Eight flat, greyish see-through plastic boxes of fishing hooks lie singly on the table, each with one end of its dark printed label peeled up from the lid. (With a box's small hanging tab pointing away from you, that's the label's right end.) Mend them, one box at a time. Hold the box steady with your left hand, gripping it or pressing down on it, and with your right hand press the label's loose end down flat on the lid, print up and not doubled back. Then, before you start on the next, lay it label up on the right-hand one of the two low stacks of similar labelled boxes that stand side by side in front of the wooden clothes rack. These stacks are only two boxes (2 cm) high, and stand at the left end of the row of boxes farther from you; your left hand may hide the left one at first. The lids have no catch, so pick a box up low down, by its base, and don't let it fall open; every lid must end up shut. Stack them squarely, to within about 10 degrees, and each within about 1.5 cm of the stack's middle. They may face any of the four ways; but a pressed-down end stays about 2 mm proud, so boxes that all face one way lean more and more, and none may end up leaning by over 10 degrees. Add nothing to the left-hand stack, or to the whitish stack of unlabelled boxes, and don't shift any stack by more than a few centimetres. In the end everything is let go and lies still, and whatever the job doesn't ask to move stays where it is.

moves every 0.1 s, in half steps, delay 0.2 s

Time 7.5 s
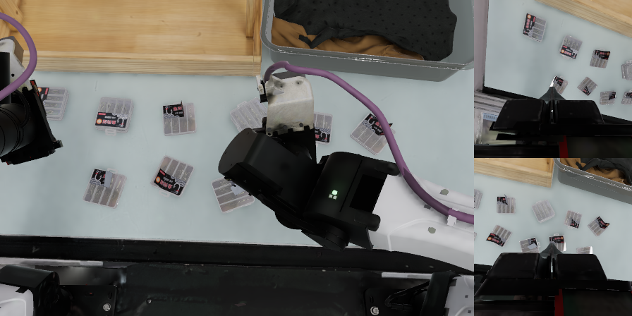C568 R511642310494563578598491515000 L425641314489583554597496525000

R430488497502480500500 L508500501486508498500
R420490494502476500500 L510502501484508496500
R416492493500474500500 L510504500482510495500
R400492493500470500500 L510508500477510494500
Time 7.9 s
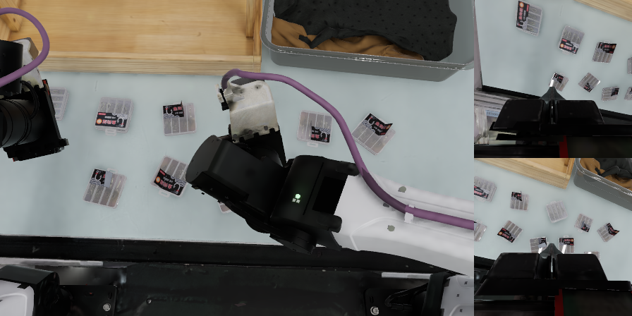C568 R502643309488563576596489524000 L426644314492588546597498522000

R390494492500468498500 L512514498475512494500
R392496490502468498500 L513516496473512492500
R392494492502468498500 L513514496473512492500
R394496494502468498500 L513512496473510492500
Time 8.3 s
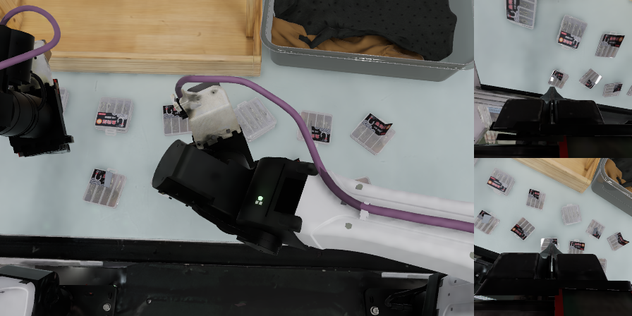C568 R488645307480565573592486538000 L428648314495594535598498519000

R394494494502468498500 L513512496473510492500
R394498494502466498500 L511514494473510492500
R394498492500466498500 L511516494473512492500
R396500492501466496500 L511516494473512492500
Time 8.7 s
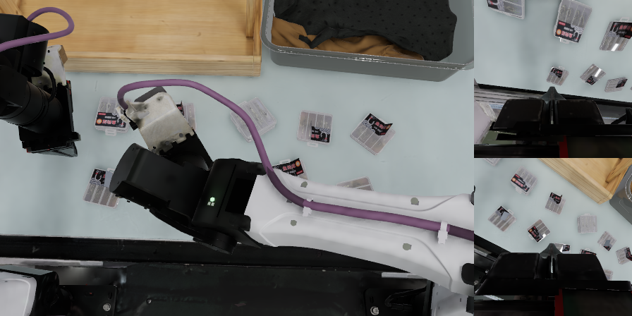C568 R474647306471566569585484551000 L429652313498598521599498516000

R396502492501466496500 L511514494473512492500
R404510490499466492500 L509514493471510492500
R413516487498466488500 L509514493471510492500
R413518487498464488500 L507516491469510491500
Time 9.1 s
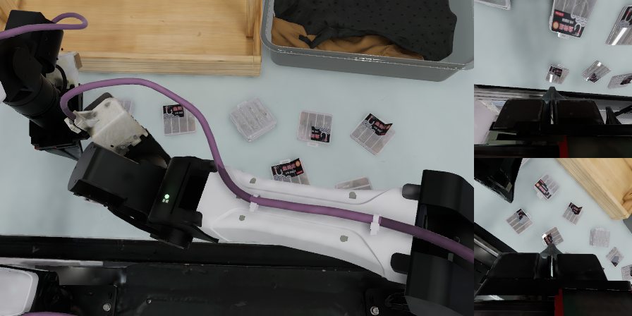C568 R459649306463568563576483563000 L431657313501600507599498512000

R415520487498464488500 L508516489469510491500
R415524489498464490500 L508514489469510491500
R413526489498464490500 L506514489469510491500
R417532487497464491500 L506512487469510489500
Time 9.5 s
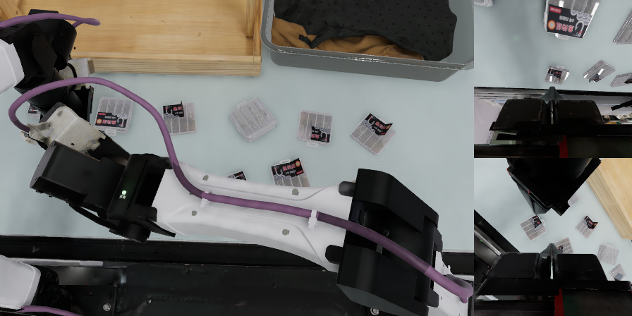C568 R445653305457570556564480574000 L431662314503600493600497509000

R419538486497464491500 L506512487467510489500
R431542488499470494500 L504510486471508490500
R439540491502476500500 L504506486477508492500
R455530491502482502500 L504500484483506493500
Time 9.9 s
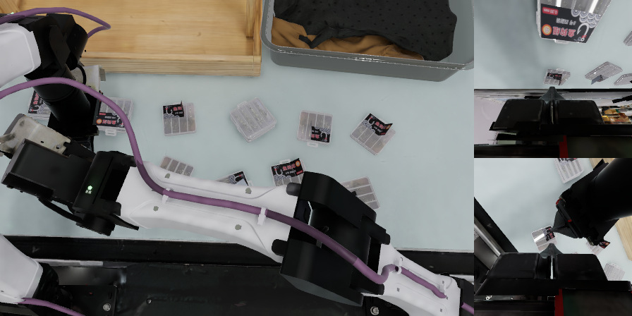C568 R434658305452572549553480582000 L432666314505598482600496505000

R473524492502488502500 L502500486487504494500
R479512495501492504500 L504504488491502495500
R482508495501494504500 L504506488493502495500
R487512494501494504500 L503508490495500495500
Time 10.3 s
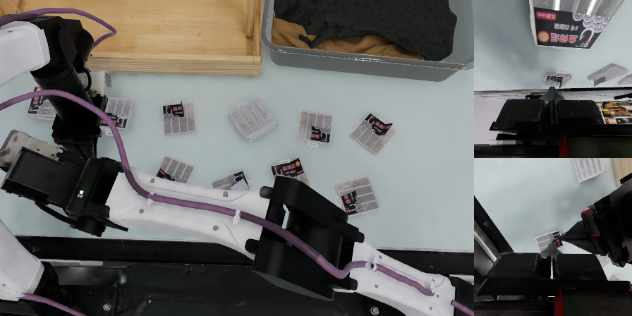C568 R431666304451575545546478586000 L432669313506597475600495503000

R493518495 L504508488495500495500
R495524493500496500500 L502510484493500495500
R498516500500500500500 L501510482492500497500
R493504507501502504500 L501510482492500499500
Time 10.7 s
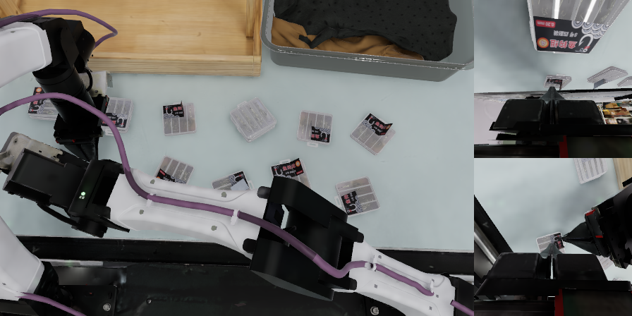C568 R431669304451575544545478587000 L432670314506597476600495503000

R495502509503504505500 L501506482492500499500
R495504509503504505500 L500504484492500499500
R495504507 L499502482492500499500
R497504506 L499502482490500499500
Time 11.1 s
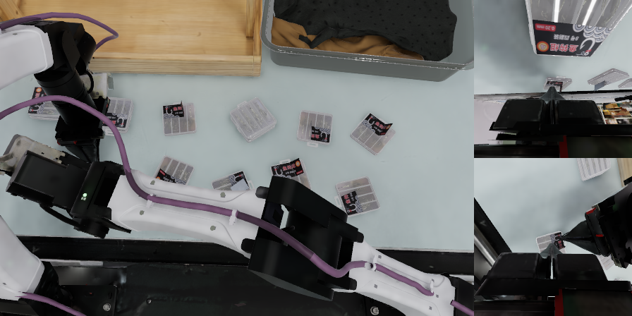C568 R430669304450575544545478587000 L432671314506597477600495503000

R497504506 L499500480490500499500
R497504506 L499500480490500499500
R497502506 L501498482492500499500
R497500506 L500498484492500499500
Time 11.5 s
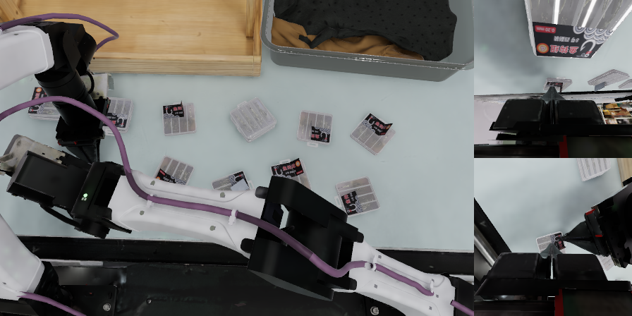C568 R430669304450574544545478587000 L432672314506597476600495503000

R499502504 L500496488494500499500
R499504504 L501496490
R502504500 L501498494
hold
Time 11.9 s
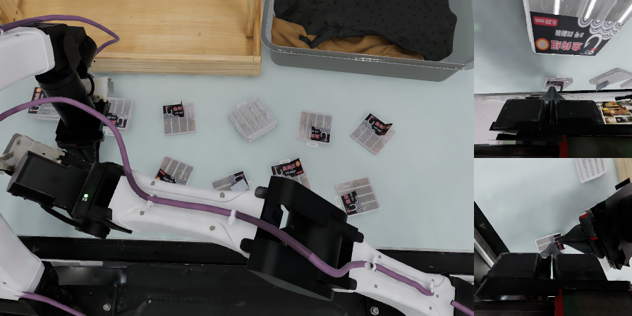C568 R430669305450573546546478586000 L432672312506596474600495503000

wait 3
R493470503501498506500 L500506502
R487440508504498515500 L499514504502498498500
R485426508505498519500 L501518504
R483432508507494523500 L500526512506496499500
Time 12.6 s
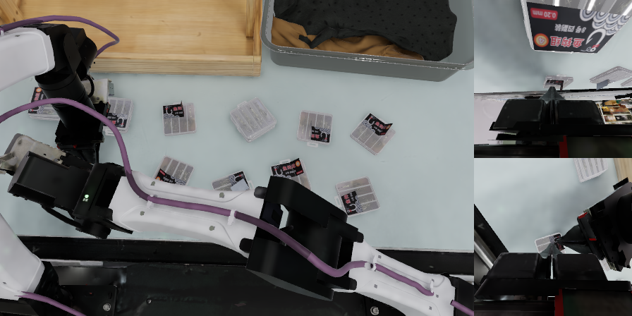C568 R430669305450573546547478586000 L432672311506596472600495504000

R484432510508492529500 L501530518508498499500
R480430511507492531500 L500534528510498501500
R474426512507492531500 L499536534510498503500
R484426514506492527500 L497536534512500504500
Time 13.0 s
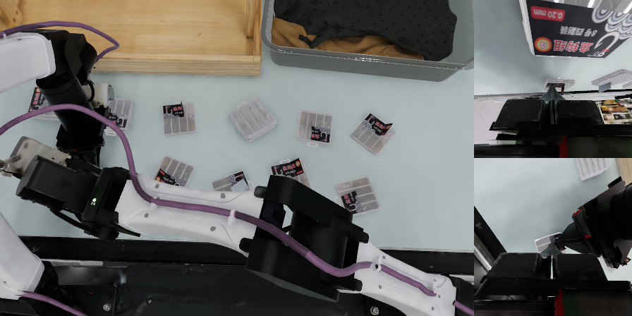C568 R431671305447571547547478586000 L432674311507596472600494504000

R502430512505494523500 L495540536511500506500
R517430511505494519500 L493544535513500506500
R521426511506496517500 L492550539515500506500
R520428513504496515500 L492546537515500506500
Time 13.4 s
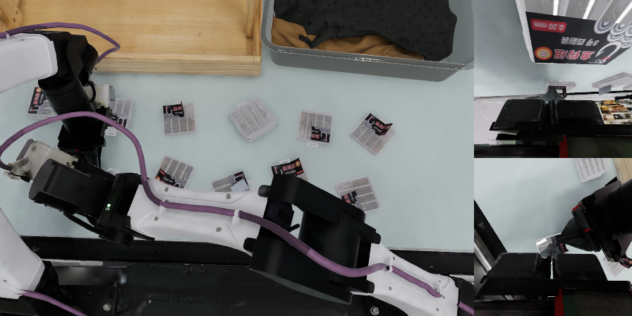C568 R431672304443567547547480586000 L432675311507596471600494505000

R521432511504496515500 L495542536513500506500
R517458511502494510500 L494546538515500506500
R513482510503494509500 L492550537515500506500
R509502507499494504500 L494546538515500506500
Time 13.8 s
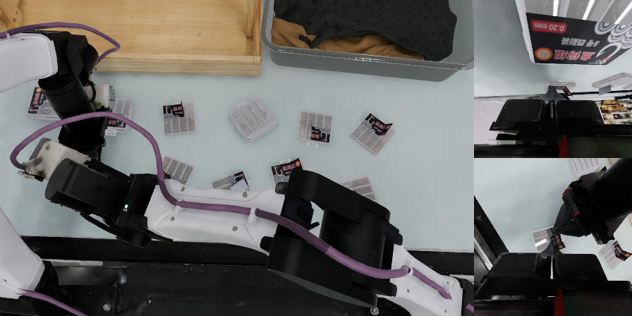C568 R437670304442566547548481586000 L432675311507595471600494505000

R514516504498494498500 L495542536514500504500
R516526498495494491500 L495540536514500504500
R527544496492492485500 L495540536514500504500
R516516500495494491500 L497532532512500504500
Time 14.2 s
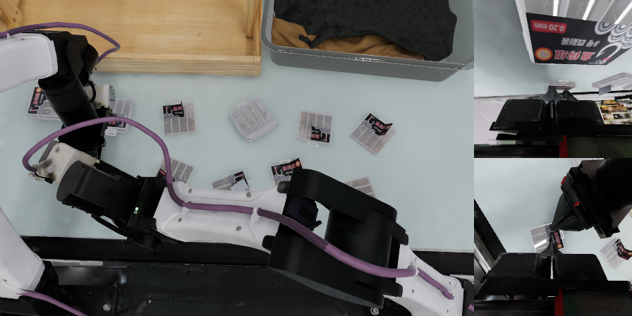C568 R438672304441565547548481586000 L432675311507595471600494505000

R505490507498494500500 L498524528512500504500
R498444512501496504500 L500482524514498502500
R490398515503496509500 L503440519514498500500
R519396509501496504500 L503430519514498500500
R548396503500496502500 L503424521516498500500
R548404501 L503438523516498500500
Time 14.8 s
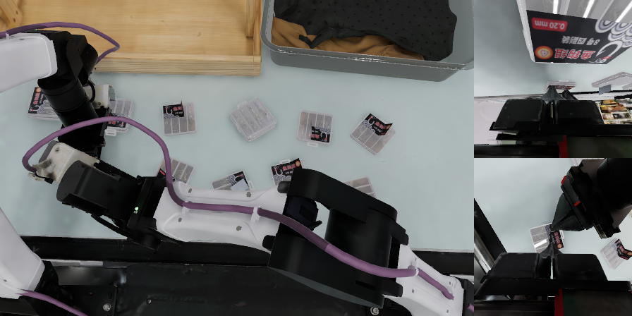C568 R438672304441566547547481586000 L432674311507595471600494505000

R561412499 L505460507524508502540
R561422499 L509476495536518503540
R574428495500494498500 L512482490550524503540
R575418497 L514484498560528505540
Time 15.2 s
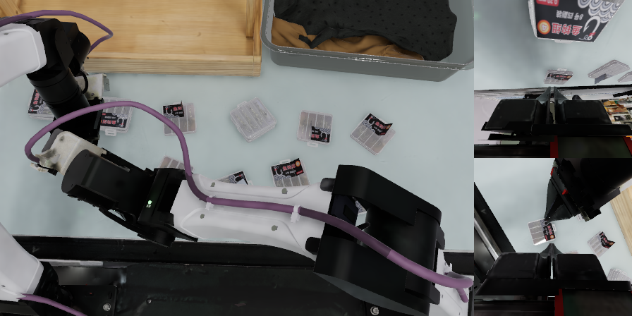C568 R446662303441566547548481586000 L432668310508597476600493504038

R575410497501494504500 L516492515568528506540
R578414495501494504500 L515500524570528506533
R582422494500494502500 L512510530570526506510
R582428492500494500500 L510514540570526506505
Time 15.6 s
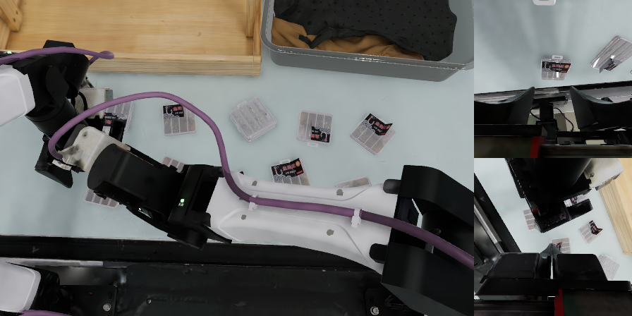C568 R458653302442566548548481586000 L434667302506600497599494489082

R584434490500494500500 L507526548554518506500
R584440490498494500500 L504536551536510505500
R562454493498494500500 L504526555526504504500
R558464493498494498500 L505518549522502503500
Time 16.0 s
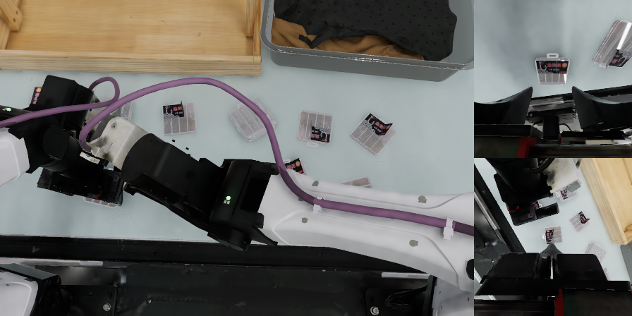C568 R470645301441565548548481585000 L435672300505599515598498478087

R554474492498492498500 L504510543520502503500
R560482489499492496500 L504506539518502503500
R548478493500494498500 L503504535516502502500
R523484497500494502500 L501502531516502504500
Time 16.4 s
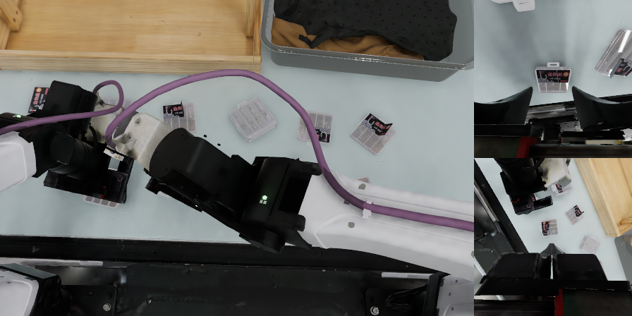C568 R477643300442567547548481586000 L435675302505598518597499478087

R506496499500494502500 L501500531516502504500
R500506502500494502500 L501500531514500504500
R495506503502494502500 L503498531514502502500
R491506507501494504500 L504498529514502502500
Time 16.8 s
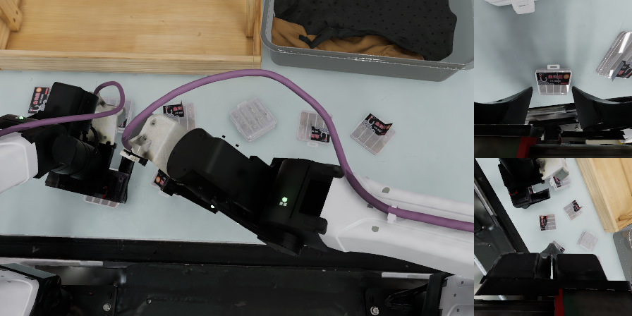C568 R480642300442567547548481586000 L435676303505598518597499477087

R491504507501494504500 L504498529514500502500
R493510505 L504498527514500500500
R495512503500498500500 L506498527512498500500
R495508503 L507496523510498500500
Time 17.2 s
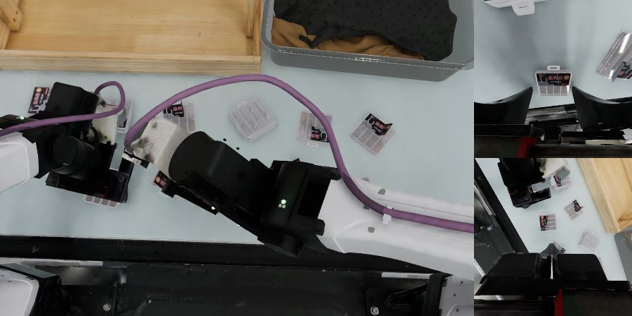C568 R480644300442566547548481586000 L435676303505598519597499477087

R495502503 L505496519508498499500
R495498503 L504496513506498499500
R495494503 L504496513
R495494503 L504496511
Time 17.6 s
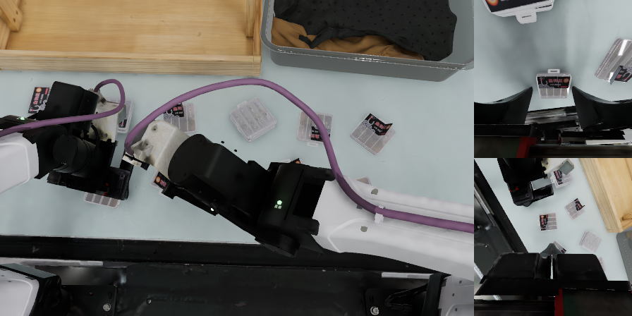C568 R480646300442567547548481586000 L435676305506597521597499477087

R495494503 L502498510
R495494503 L503498509
R497494504 L501498506
R498494502
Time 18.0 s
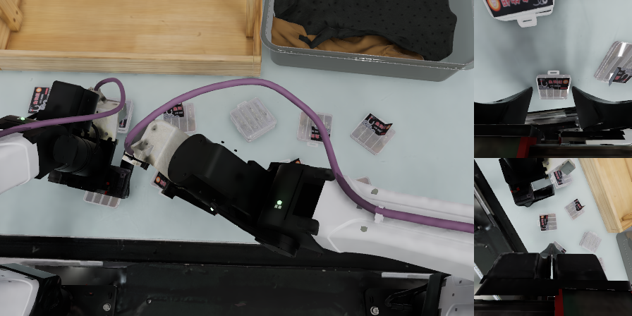C568 R479646300442567547548481586000 L436676306506597523597499477087

R498496502
R498496502
R498496502
R498496502
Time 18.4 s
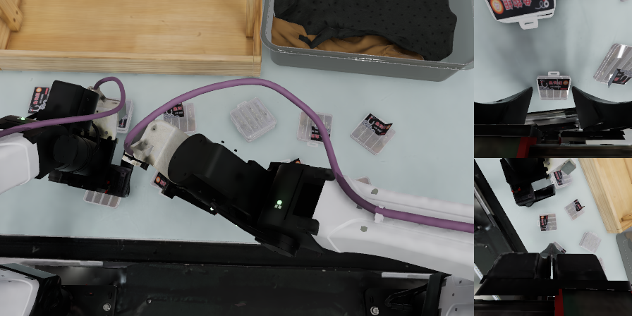C568 R479646300442566547547480586000 L436676306506597523598499478087

R498496502
R498496500
R498496500
R498496500
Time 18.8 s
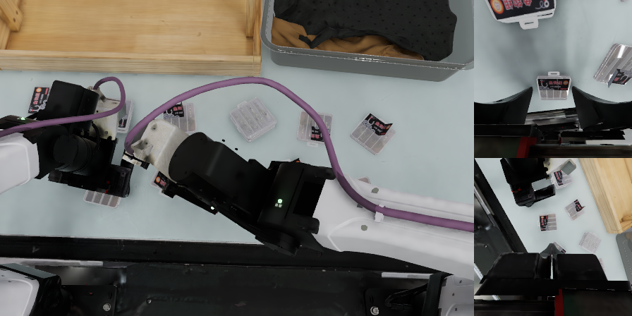C568 R479646300442566547547481586000 L436676306506597524598499478087

R498496502
R498496500 L500496500500500500466
R498496500 L500494502500500500466
R498496500 L502490502500500500475
R498496502 L502486502502500500488
R498496500 L503454507504500501488
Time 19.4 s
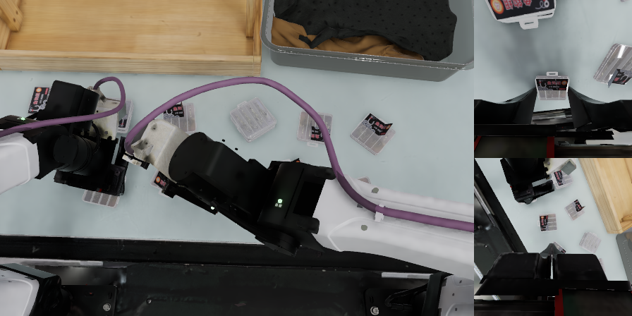C568 R479646300442566547547481586000 L436676306506597524598500478066

L502424510506500499488
L498410524504496499490
L493412531500494500490
L490436541494490501490
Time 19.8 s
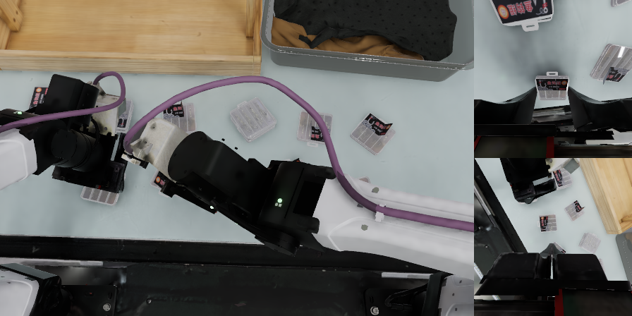C568 R479645300441566547547481586000 L436671308506597525597500477066

L489456549490486502490
L487476561488484502490
L485482571490482500490
L486486579494482501490
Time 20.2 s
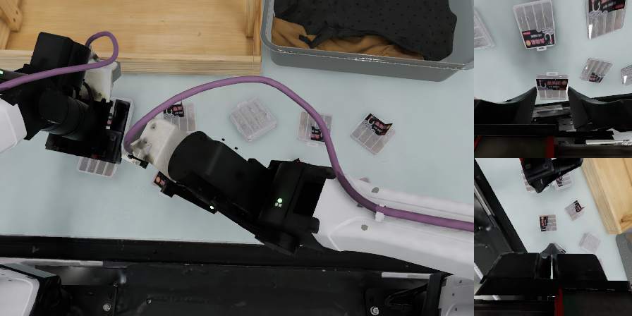C568 R479645300441566547547481586000 L437660317506596527598500480066

L486488581498482502490
L486494583498484502490
L486500583498484502490
L486510581502486500490
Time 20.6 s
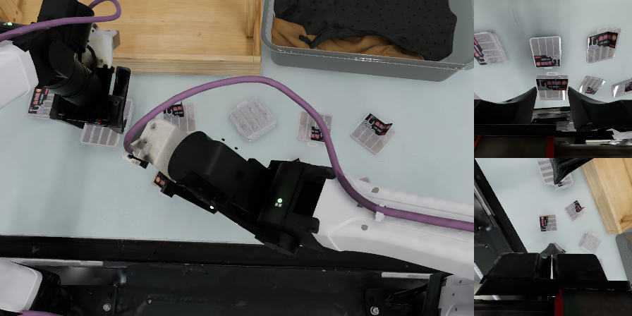C568 R479645300441566547547481586000 L437659332503597525599500487066

L485518571504486501490
L487518557506490499490
L488520539506492499490
L486520524504494499490
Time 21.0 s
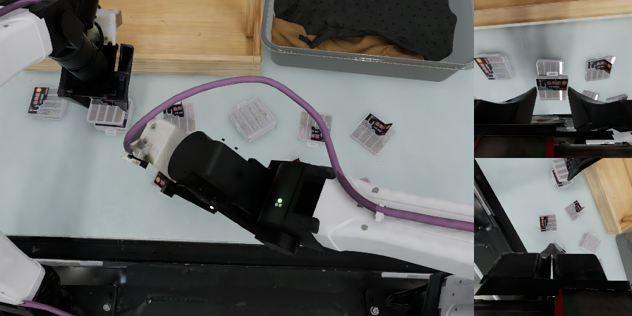C568 R479645300441566547547481586000 L437663342502597524600500492066

L486520510504494501490
L486524502
L486526496498496500490
L485530490496496501490
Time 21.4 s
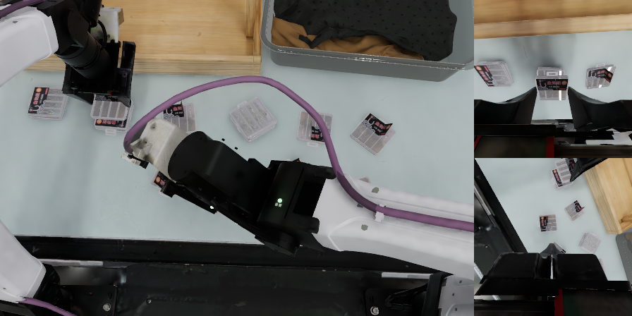C568 R479645300441566547547481586000 L437665345502596526600500493066

L485528492496496501490
L485524490
L491522491496498499490
L495520491498500500490
